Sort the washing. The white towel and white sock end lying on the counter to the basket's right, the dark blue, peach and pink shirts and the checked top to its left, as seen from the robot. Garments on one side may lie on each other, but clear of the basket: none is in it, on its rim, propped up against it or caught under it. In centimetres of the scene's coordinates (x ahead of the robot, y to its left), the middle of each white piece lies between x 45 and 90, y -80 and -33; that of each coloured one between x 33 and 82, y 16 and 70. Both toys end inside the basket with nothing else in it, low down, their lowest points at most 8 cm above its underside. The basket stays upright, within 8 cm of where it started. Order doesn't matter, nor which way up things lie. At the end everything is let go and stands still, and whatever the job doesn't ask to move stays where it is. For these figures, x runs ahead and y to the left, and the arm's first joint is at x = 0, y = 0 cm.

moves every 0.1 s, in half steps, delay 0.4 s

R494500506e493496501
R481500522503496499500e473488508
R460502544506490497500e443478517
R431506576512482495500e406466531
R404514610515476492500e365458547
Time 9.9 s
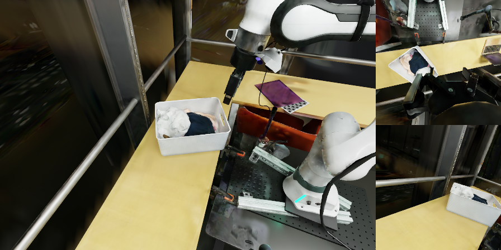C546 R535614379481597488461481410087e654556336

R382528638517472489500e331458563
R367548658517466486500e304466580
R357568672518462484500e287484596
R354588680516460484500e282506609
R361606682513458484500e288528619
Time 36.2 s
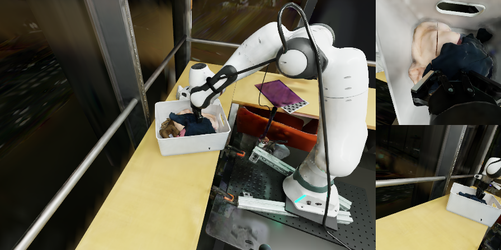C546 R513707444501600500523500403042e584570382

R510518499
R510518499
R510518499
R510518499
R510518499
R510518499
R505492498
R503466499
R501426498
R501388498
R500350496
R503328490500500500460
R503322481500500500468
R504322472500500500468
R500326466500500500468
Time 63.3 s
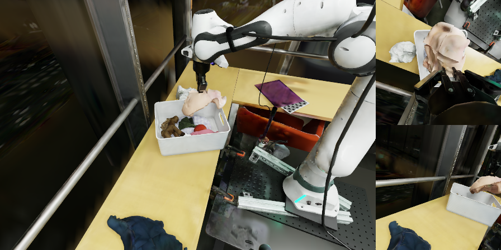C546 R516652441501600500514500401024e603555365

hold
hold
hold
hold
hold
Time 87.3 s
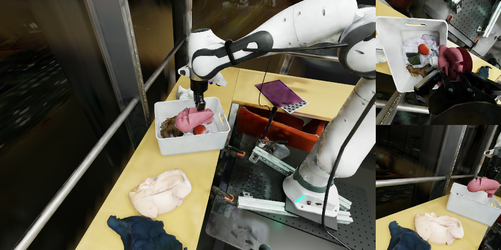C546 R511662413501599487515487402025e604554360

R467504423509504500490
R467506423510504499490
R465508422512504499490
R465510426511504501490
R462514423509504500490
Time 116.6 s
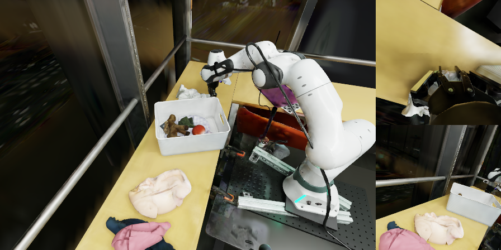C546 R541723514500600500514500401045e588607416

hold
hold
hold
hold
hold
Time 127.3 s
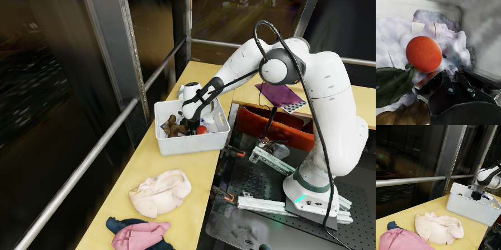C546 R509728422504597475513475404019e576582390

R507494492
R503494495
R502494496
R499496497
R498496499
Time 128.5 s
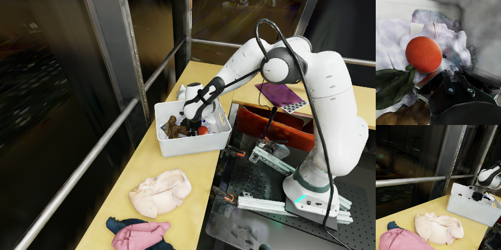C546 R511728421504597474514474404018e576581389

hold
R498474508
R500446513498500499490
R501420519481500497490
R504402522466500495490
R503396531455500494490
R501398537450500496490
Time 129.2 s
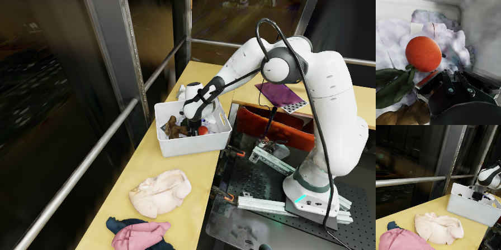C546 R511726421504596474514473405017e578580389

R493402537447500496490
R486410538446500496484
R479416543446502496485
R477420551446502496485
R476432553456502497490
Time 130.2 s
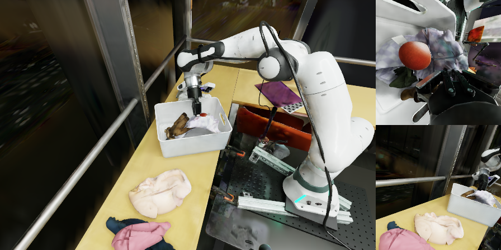C546 R514685427513565425512424436014e581590402

R487460529502508496490
R488460530502508496490
R490452527510508499490
R492440523516508500490
R495416513530508503490
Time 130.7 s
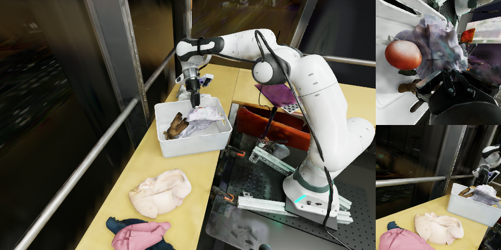C546 R512675430515561422512421440014e580595405

R501394507546508504490
R507382499556508505490
R515378492564506503490
R522380489564506503490
R525388488564508503490
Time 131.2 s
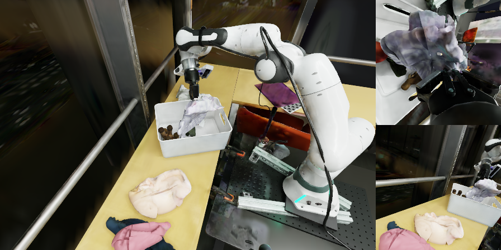C546 R509662432511568427514427434014e583588401

R526394494563508505490
R525400500563510505490
R522438505548508503490
R518474512531508501490
R513508518518508501490
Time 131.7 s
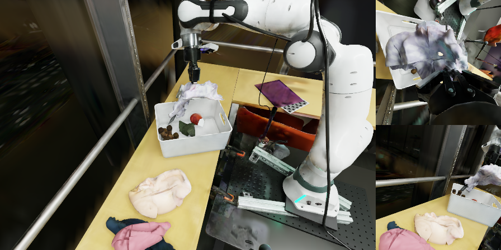C546 R509635429507589455518455413014e592567383

R507526529512508499490
R501530532509508500490
R501524532509508500490
R497514526509506500490
R496504516506504501490
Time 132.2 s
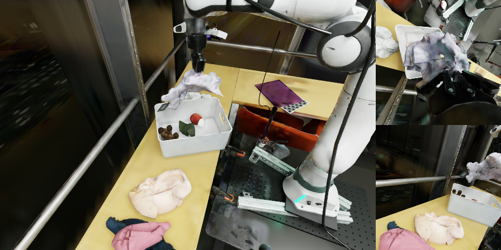C546 R512624425505595471518470406013e600558371

R496498507
R496496503
R498496499
R501496498
R501496498
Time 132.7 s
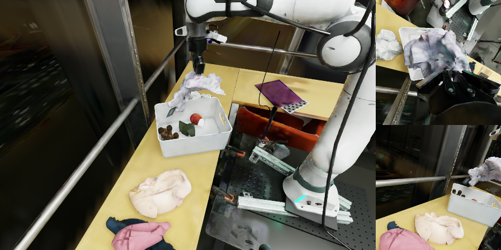C546 R512628430504597475515474405013e600557371

R501496498
hold
hold
hold
hold
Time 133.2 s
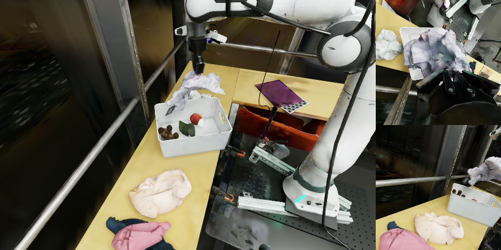C546 R511628430504597475515475404013e600557371

hold
hold
hold
hold
hold
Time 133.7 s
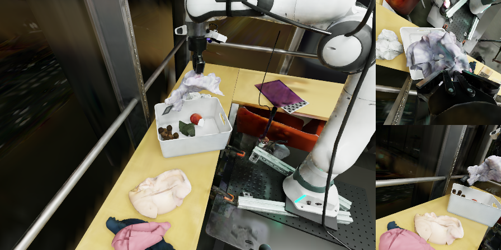C546 R511627430504597475515475404013e600557371

hold
hold
hold
hold
hold
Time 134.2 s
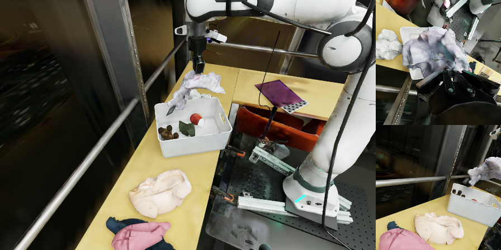C546 R511627430504597475515475404013e600557371

hold
hold
hold
hold
hold
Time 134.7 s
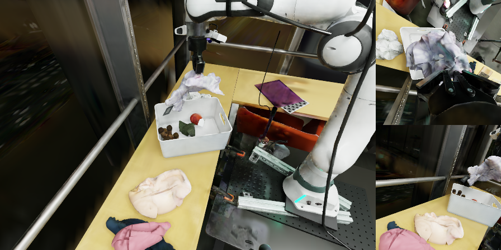C546 R511627430504597475515475404013e600557371

hold
hold
hold
hold
hold
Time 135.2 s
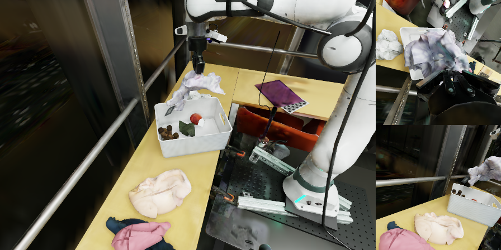C546 R512627430504597475515475405013e600557371

hold
hold
hold
hold
hold
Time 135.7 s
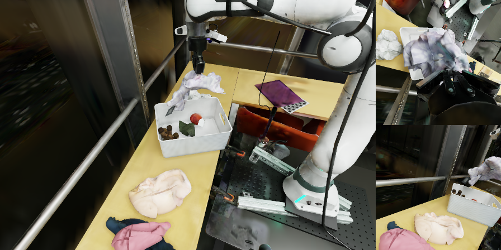C546 R512627429504597475515475405012e600557371

hold
hold
hold
hold
hold
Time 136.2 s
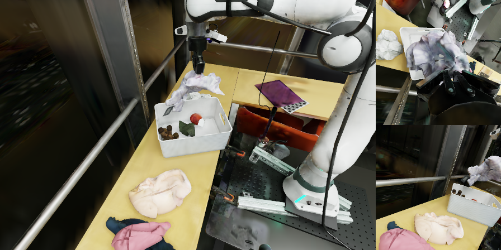C546 R512627429504597475515475405012e600557371

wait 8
R485500474503500499490
R472500446504500500490
R465500426506502501490
R460498415511502501490
R460498410512504502490
R463496414514504503490
R465498417514504503490
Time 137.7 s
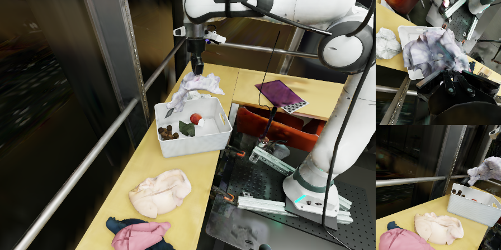C546 R509628424505597475516474405012e600557369

R467498418514504503490
R467500423514504503490
R465500422514504503490
R463500421513504505490
R464500424513506505490
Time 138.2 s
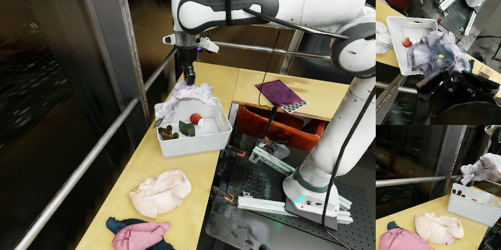C546 R501627407505598479517479404012e601555363

R462498423513506505490
R462498423513504505490
R461498424513504505490
R461500422513504505490
R459500421513504505490
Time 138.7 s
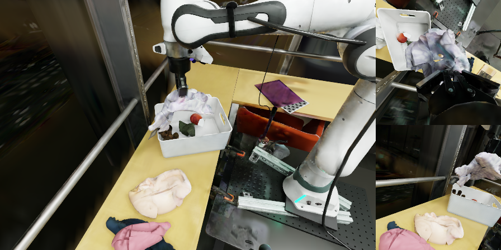C546 R494628391504599485517484403012e602554358

R460500424513504505490
R457506424513504505490
R455510423513504505490
R453516427511504506490
R451524426509504505490
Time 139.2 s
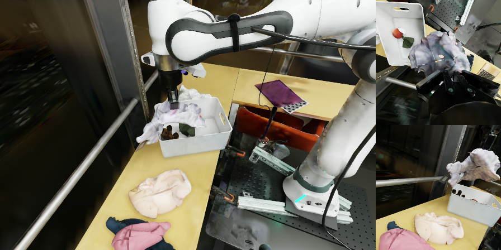C546 R487628375503600491517491402012e601554354

R450530425509504505490
R448534428509504505490
R448540428507504504490
R446542428503504504490
R447542430
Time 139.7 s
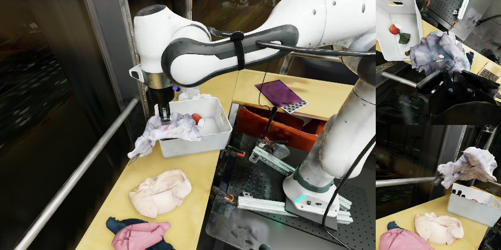C546 R481630360502600498517497402012e599554352

R445548434
R445552434
R444552436
R444556436
R446560436
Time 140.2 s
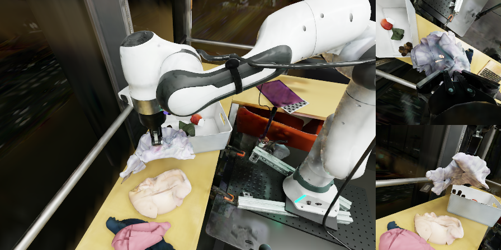C546 R475640345502600500517500401012e592557352

R447560437
R449566438
R449568438
R450568441
R451572444
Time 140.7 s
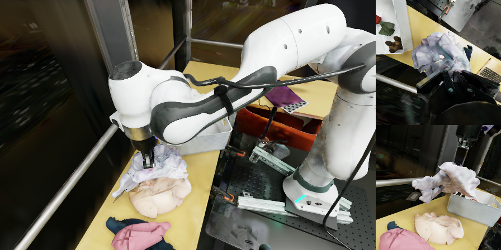C546 R469651333502600500517500402012e584561352

R452574447
R452574449
R454580455
R457584458
R458584464
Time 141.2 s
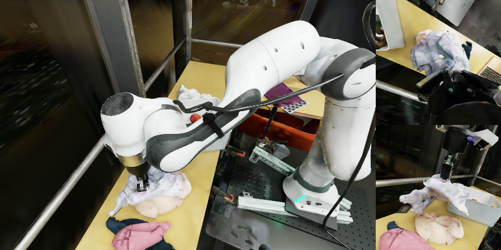C546 R465663323502600500517500402012e577566351

R462590470
R465594476503504504490
R468592480503504504490
R470594484503504504490
R472592485503504504490
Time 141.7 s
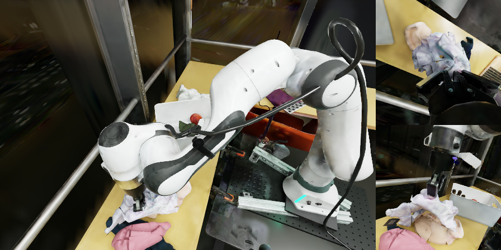C546 R461678316502600499517499402012e568572351

R473586487503504504490
R473568490503504504490
R473558490503504504490
R474548493503504504490
R474544493503504504490
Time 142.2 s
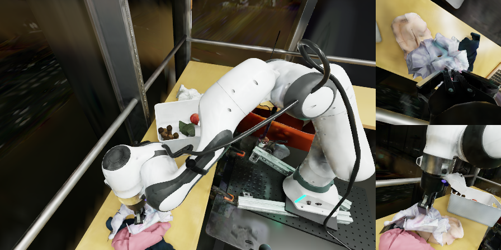C546 R460695313502600499517499402012e562579350

R476540494503504504490
R478534495503504504490
R478530495503504506490
R478528495503504506490
R480528496504504505490
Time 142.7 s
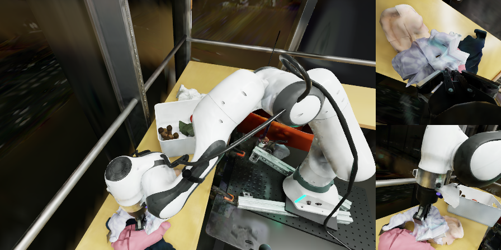C546 R459704312503600499517498401012e558584349

R482528495
R481526497
R481522497503502504533
R481516497503502504533
R481514497503502504532
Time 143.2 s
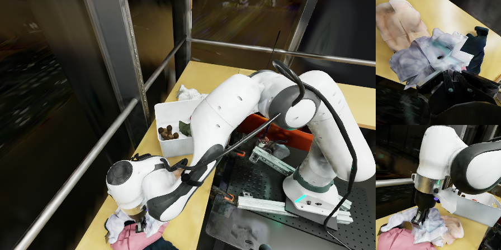C546 R459707311502600499517499401012e557586349

R481512497503502504523
R482510499503502504515
R486510501503504504506
R490508501
R495504502
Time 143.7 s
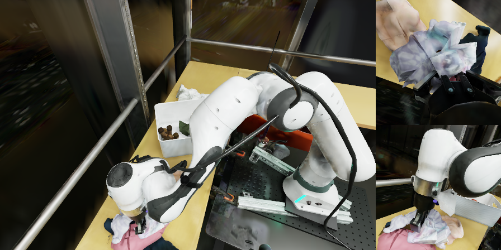C546 R458709311502600499517499401039e556587349

hold
hold
hold
hold
hold
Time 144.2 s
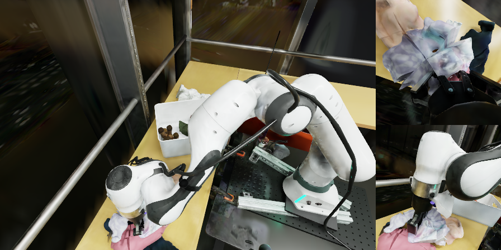C546 R456710311500600500515500401045e555588347

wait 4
R503458499
R500418500
R504380502
R511354506
R523348512
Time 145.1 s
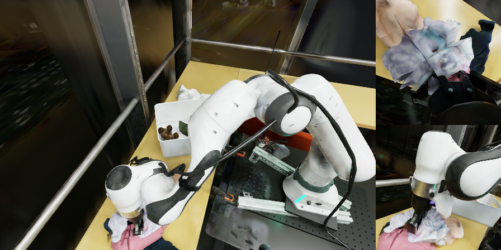C546 R455709311500600500515500401045e557586347

R530350521497498494500
R536358526497496494500
R537364529497496494500
R537368529498496492500
R538370527496496491500
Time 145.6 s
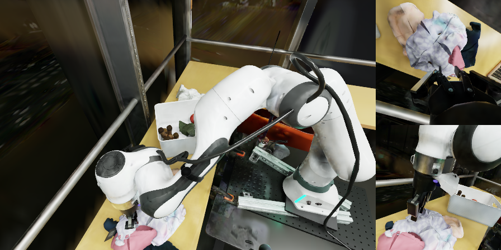C546 R454687312497600502514502401045e562579347

R533408515495494493500
R527448505495494493500
R523482499495494493500
R521502495493494492500
R519504494493494492500
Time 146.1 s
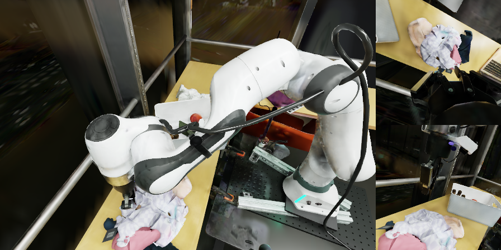C546 R456661318497600503513503401045e570571348

R519504494493496492500
R515504497496496495500
R508502498
R505502498
hold
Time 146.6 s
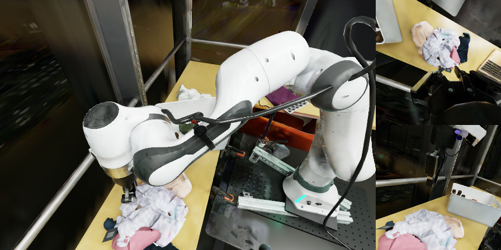C546 R458660318499600502514502401045e572569348

hold
hold
hold
hold
hold
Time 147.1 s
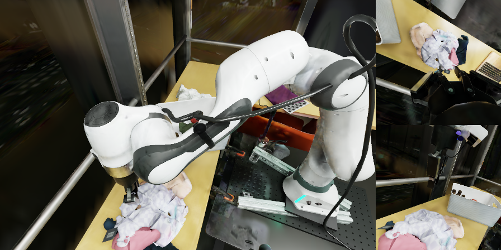C546 R459660318500600500516500401045e572569349

hold
hold
hold
hold
hold
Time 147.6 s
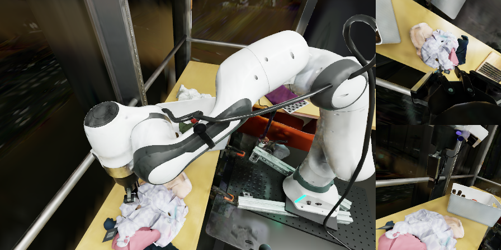C546 R459660318500600500516500401045e572569349

hold
hold
hold
hold
hold
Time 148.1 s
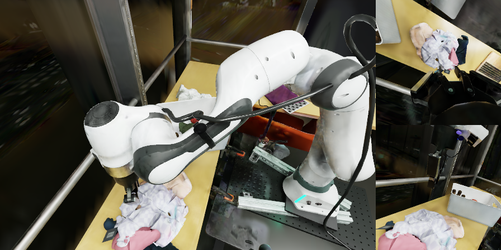C546 R459660318500600500516500401045e572569349

done
